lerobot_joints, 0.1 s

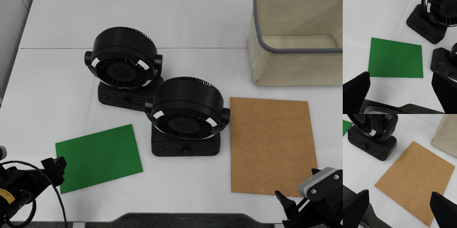R joints 13 25 -31 5 56 -20, 154 -249 230, 65 27 -71, 49 -86 12, 85. L joints -4 33 -37 -1 59 -30, 174 286 246, 64 -7 -77, 28 -90 32, 86. Camera 0 3 854, 45 2 -89, 2 -100 -2
{"right_j1.pos": 13.0, "right_j2.pos": 25.3, "right_j3.pos": -31.4, "right_j4.pos": 5.3, "right_j5.pos": 56.4, "right_j6.pos": -20.1, "right_grip.pos": 86, "left_j1.pos": -4.4, "left_j2.pos": 32.5, "left_j3.pos": -37.3, "left_j4.pos": -1.4, "left_j5.pos": 59.3, "left_j6.pos": -29.8, "left_grip.pos": 86}

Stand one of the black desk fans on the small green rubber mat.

{"right_j1.pos": 12.5, "right_j2.pos": 35.8, "right_j3.pos": -35.0, "right_j4.pos": 9.5, "right_j5.pos": 52.0, "right_j6.pos": -32.1, "right_grip.pos": 85, "left_j1.pos": -5.3, "left_j2.pos": 44.9, "left_j3.pos": -42.6, "left_j4.pos": -5.3, "left_j5.pos": 57.2, "left_j6.pos": -38.6, "left_grip.pos": 85}
